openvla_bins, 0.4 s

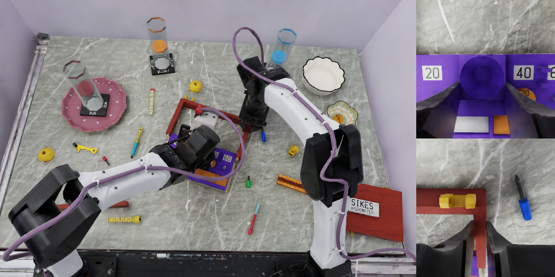R 121 -33 910, 1 24 97, 95 31 -9, 13. L -34 38 866, 17 -28 94, 94 32 -8, 52. Camera 851, 5 -40 -92

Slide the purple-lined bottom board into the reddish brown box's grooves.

127 129 128 128 128 125 0 135 109 136 128 128 128 105
